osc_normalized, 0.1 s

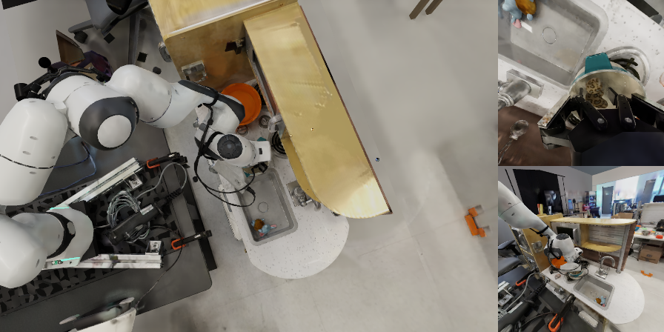R 603 87 109, 24 1 -97, -52 85 -12, 56. Camera 511 -135 1370, 5 16 -99, 96 -30 0

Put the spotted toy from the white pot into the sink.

[0.005, -0.002, -0.008, 0.003, -0.003, -0.003, -0.16]
